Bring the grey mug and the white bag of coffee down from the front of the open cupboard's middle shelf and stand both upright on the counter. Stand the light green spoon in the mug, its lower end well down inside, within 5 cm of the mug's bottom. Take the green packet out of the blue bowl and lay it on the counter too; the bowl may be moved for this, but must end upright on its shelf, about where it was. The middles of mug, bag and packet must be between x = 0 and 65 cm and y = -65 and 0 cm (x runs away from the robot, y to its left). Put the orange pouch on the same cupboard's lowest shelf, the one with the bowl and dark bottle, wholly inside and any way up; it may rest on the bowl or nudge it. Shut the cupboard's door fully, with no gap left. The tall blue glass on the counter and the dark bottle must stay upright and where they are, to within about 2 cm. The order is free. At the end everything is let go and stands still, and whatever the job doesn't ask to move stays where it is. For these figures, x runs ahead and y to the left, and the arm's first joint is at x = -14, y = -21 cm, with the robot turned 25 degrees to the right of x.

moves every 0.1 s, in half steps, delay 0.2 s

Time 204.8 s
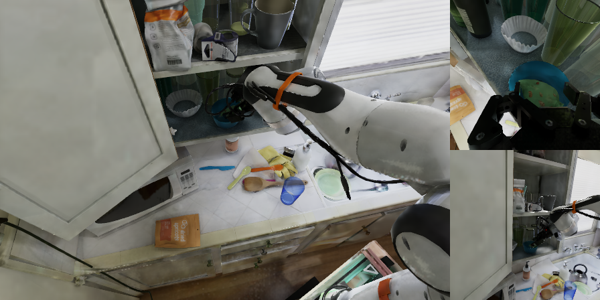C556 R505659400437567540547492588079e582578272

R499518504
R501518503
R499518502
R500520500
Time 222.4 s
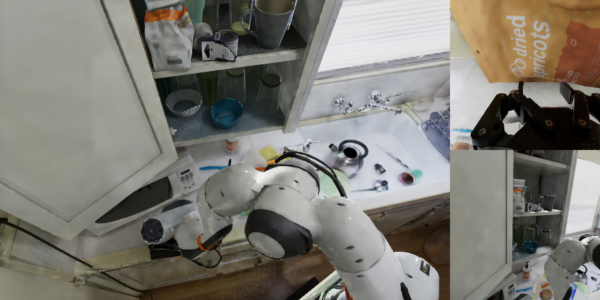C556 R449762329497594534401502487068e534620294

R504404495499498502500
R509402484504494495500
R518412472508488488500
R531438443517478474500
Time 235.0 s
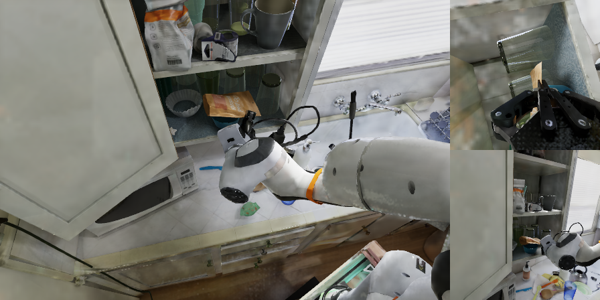C556 R523656393517521596476596484001e584576263

R492512506500498506499
R494504506500498506499
R494504504500498506499
R494504504500498506499
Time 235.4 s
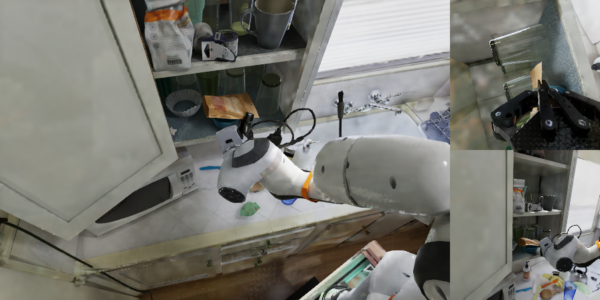C556 R522659394518521596476596484001e581576265

R494504504500498506499
R494504504
R494504504
R495504503
R496502501
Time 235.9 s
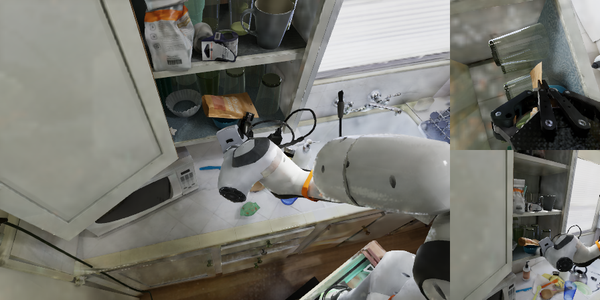C556 R522659394517521596474595484001e581577265

hold
hold
hold
hold
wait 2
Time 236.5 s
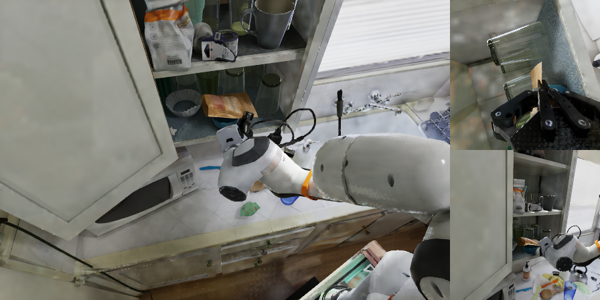C556 R522659395516521596473595483001e581577265

hold
hold
R503502499498500499535
R503502499498500499535
R503502499500500500533
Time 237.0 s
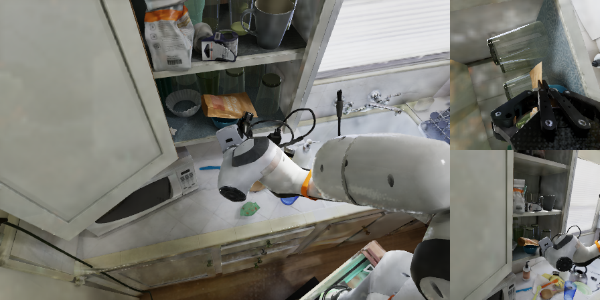C556 R521659395516521596473595483001e581577265

R503500499500500500523
R503500499500500500513
hold
hold
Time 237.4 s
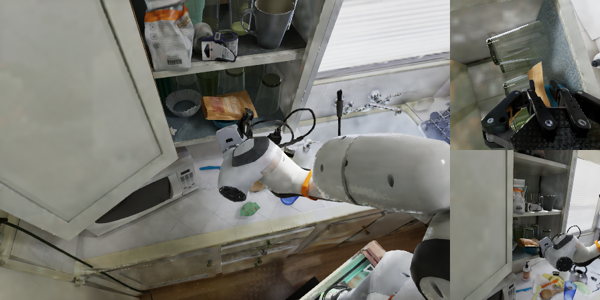C556 R521659395516522596473595483035e581577265

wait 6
R497492465
R492486434
R487474399
R491460375
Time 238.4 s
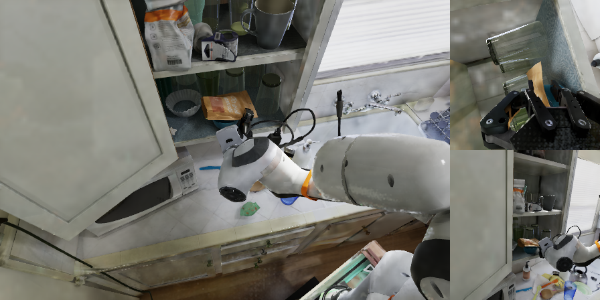C556 R521660394515522596473595483037e582576265

R503440377501508504500
R514426389499512508500
R530404422498516518500
R538388447496520524500
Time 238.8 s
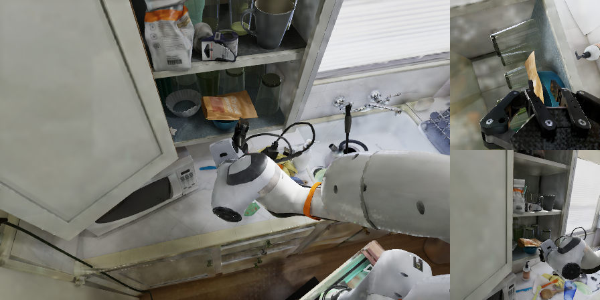C556 R516656379514522597470594483037e587575259

R548366470495524534500
R551348481493526540500
R546336488494528544500
R545332492493528546500
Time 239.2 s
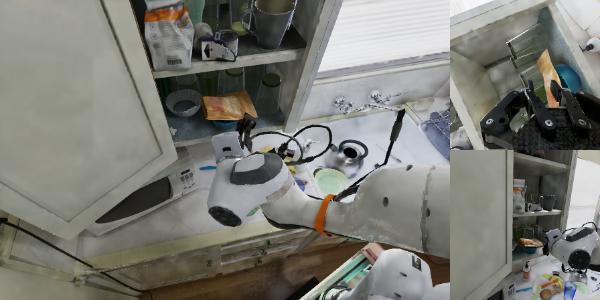C556 R519640372518526595454588485037e599575251

R542346495492526544500
R539362498491522541500
R535380503486514535500
R532392506485506533500
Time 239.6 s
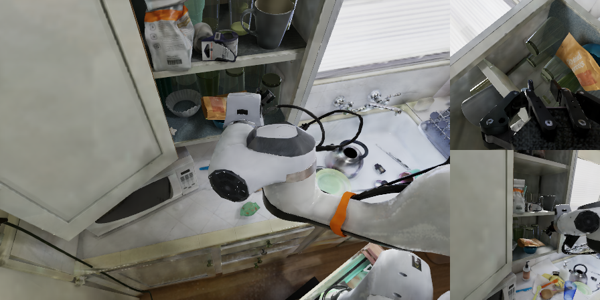C556 R524615372521532592431572491037e609576245

R530402510482496530500
R523408512480486529500
R520414515478472529500
R518416516476462528500
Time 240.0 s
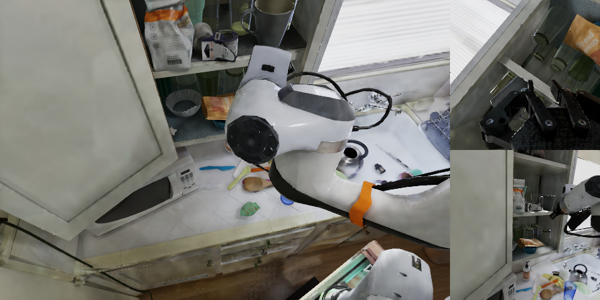C556 R529597374517540590419557490037e614578243

R516416520474448529500
R516412522472438529500
R515410524471432530500
R513408525471428530500
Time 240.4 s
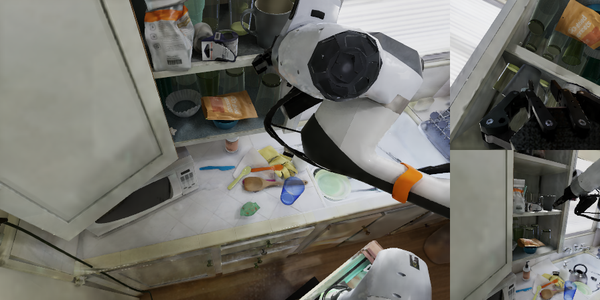C556 R532586377498549587414544473037e622580244

R504420520477434526500
R495430515480442523500
R485456501487460513500
R480476491491474503500
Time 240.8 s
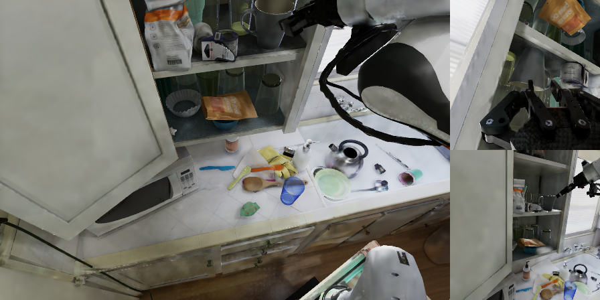C556 R538572383459556572423521439037e635586254

R478488484494484498500
R480494483495490496500
R484498484496492494500
R488498485496492494500
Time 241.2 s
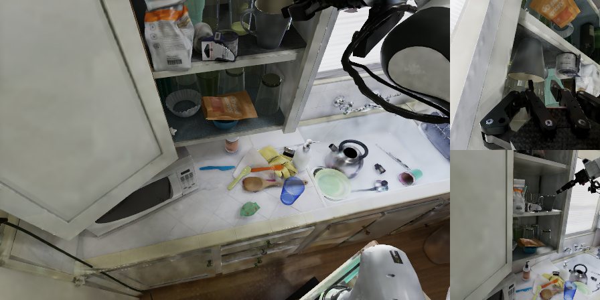C556 R538568385448556565429515431037e639589261

R489496488497494495500
R492496493
R496498499
hold
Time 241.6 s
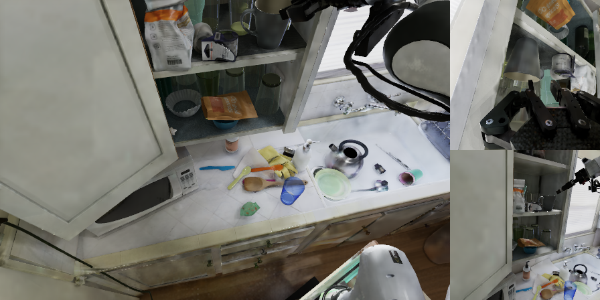C556 R537567383447557562432515428037e638589262

hold
hold
hold
hold
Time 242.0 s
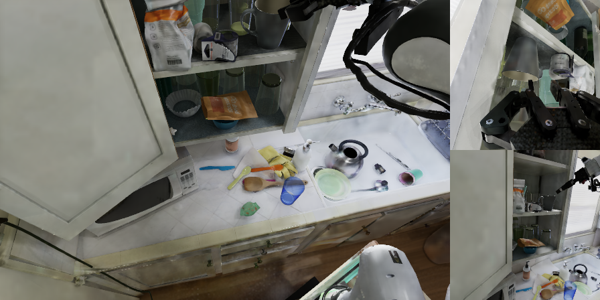C556 R536567383447558562433516428037e637588262

hold
R488504517
R473508531500504500500
R458510545
R443508553
R440510554
R443510553503504503500
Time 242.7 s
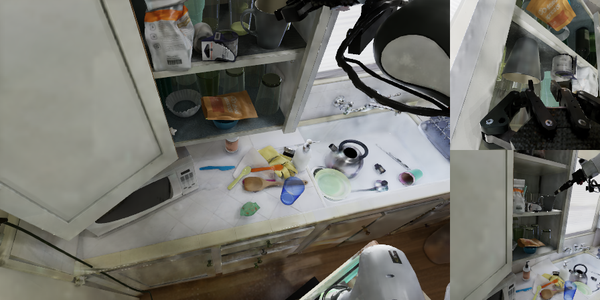C556 R534569386449559562432516428037e635587263

R456514544
R465518537
R474522529
R475526523502500507500
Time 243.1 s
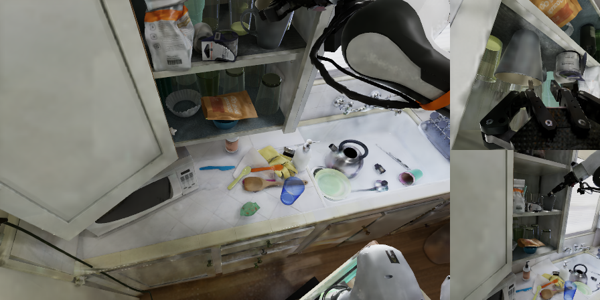C556 R527573392450560563431517429037e628584267

R480518515502500507500
R485512508502498507500
R487506502502498507500
R487504500502498507500
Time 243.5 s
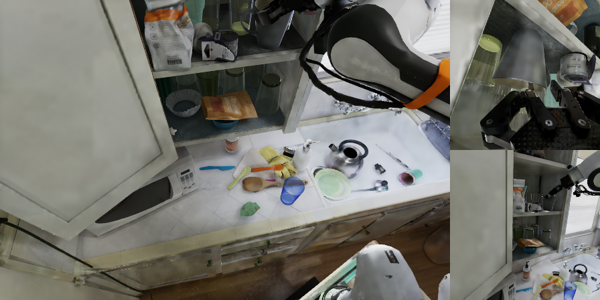C556 R525576395451560563431517430037e625583268

R487504500500498506500
R487504500500498506500
R489504501
R492502499
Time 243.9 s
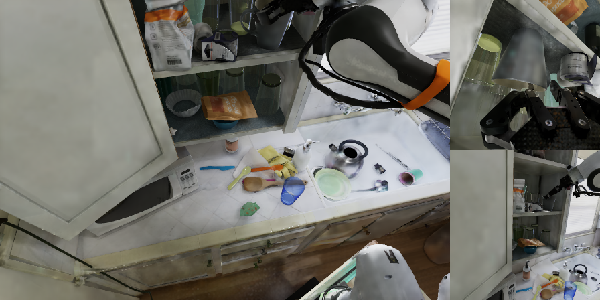C556 R524576396450559563431517430037e625583268

R497502497
hold
R501498496
R501498496
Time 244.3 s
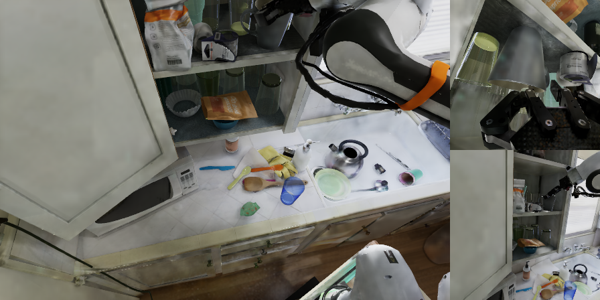C556 R523576396449558563431516429037e625583269

R501498496
hold
hold
hold
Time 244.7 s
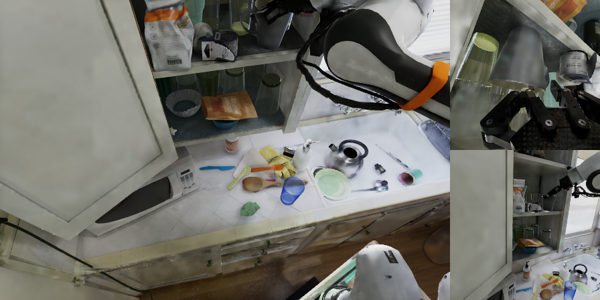C556 R523576396449558563431515429037e626583269

hold
hold
R501500498501500498464
R501500498501500498464
R502500501501500498467
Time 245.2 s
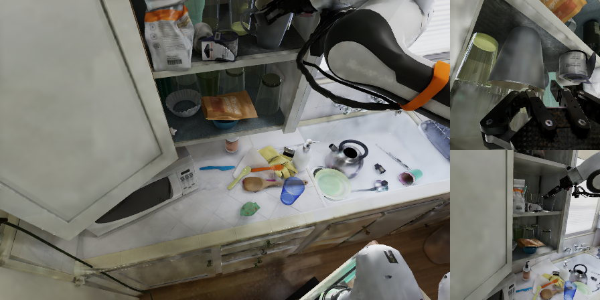C556 R523576396448558563431515429035e626583269

R502502501501502498478
R504502501501502498488
R504502501501502498490
R504502501501502498490
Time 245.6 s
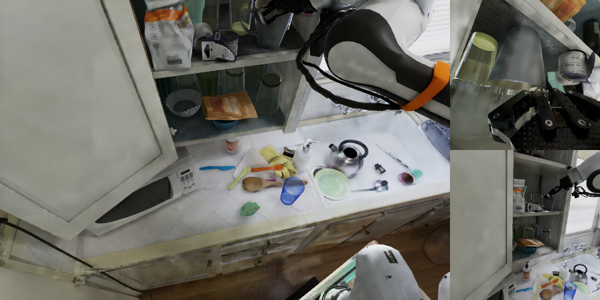C556 R523576395448558563431515429010e626583269

R504502501501502498490
R504502501
R504502501
R504502501
R504502501
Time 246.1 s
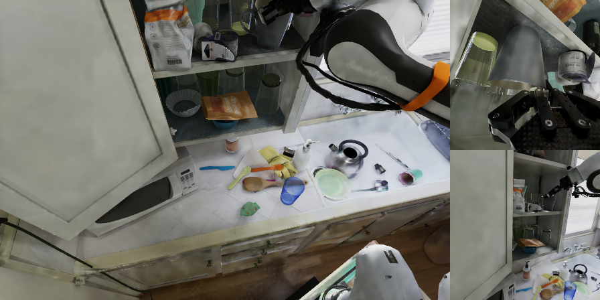C556 R523576395448558563431515429010e626583269

R507492479
R509480459
R519480418
R528478385
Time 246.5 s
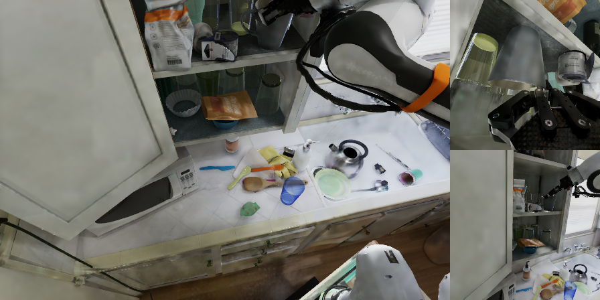C556 R523576394449558563430516430010e627583267

R536478358
R545480344503496505490
R540492353502500507490
R533504368502506507490
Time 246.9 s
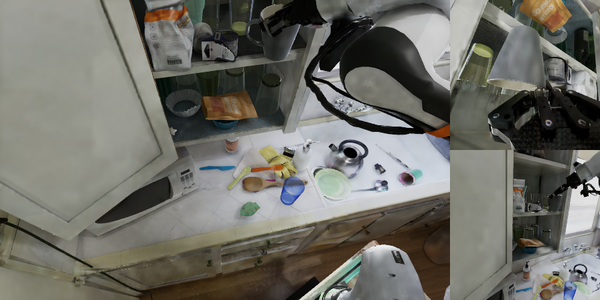C556 R526575379452560564430517431010e632585258

R516522402501514504490
R498536430499522504490
R478554465499532502490
R465566491497542501490
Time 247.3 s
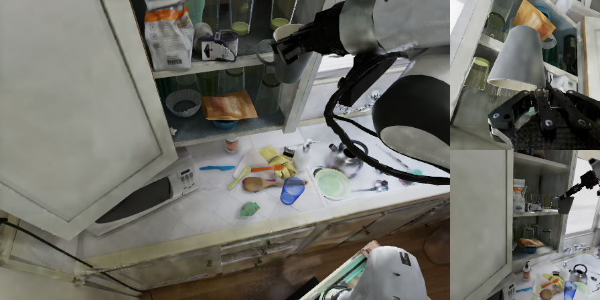C556 R530577361455560566426515435010e640589246

R450580511497552501490
R437588525497560501490
R428594533498566499490
R422596537496568499490
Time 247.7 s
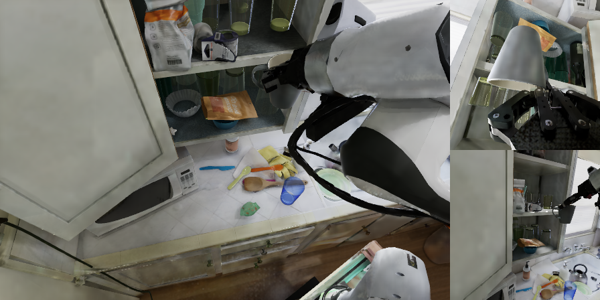C556 R527588356468562571415514449010e636588239

R427592537496566499490
R429582536496562501490
R432574532499554502490
R434570529500548500490
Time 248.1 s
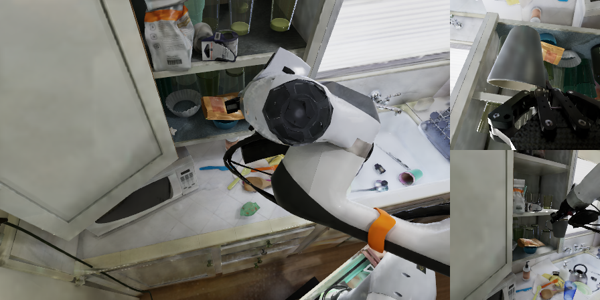C556 R517610358498566576402515484010e614579237

R436576523502540501490
R436584517502536501490
R437594513502528501490
R439602507504522499490
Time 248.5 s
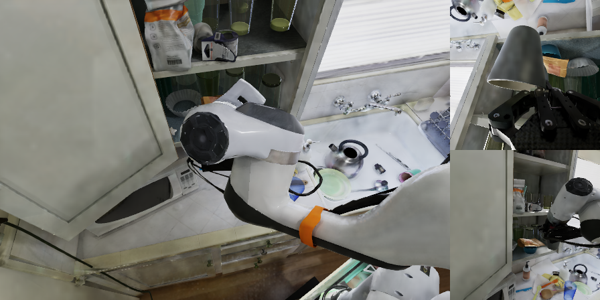C556 R509627360517566573402516509010e598575245

R439612501506514500490
R441622495507510498490
R441640487509504499490
R441656482509500499490
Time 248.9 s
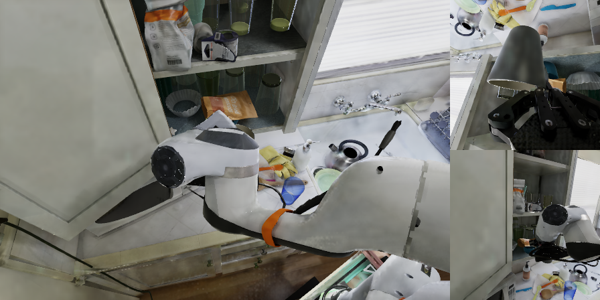C556 R502646359525565572403516520010e586575253

R436668477508496501490
R432676475508492501490
R431678473508490501490
R430680470508488501490
